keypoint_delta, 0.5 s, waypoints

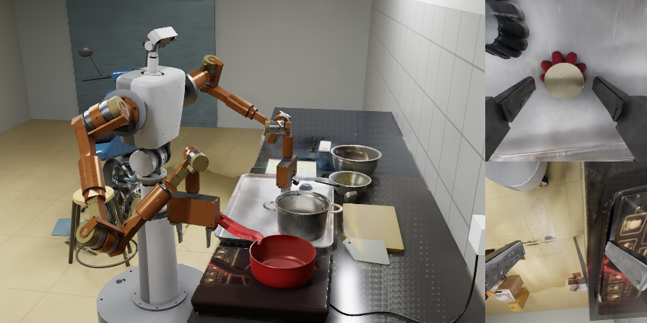R -149 752 1345, 0 100 -1, 95 0 -32, 84. L 175 809 1818, 0 100 -1, -34 -1 -94, 61. Camera 848, 0 34 94, 100 0 0

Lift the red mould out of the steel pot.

R500500500500500500500500500 L499473499492501479507501523
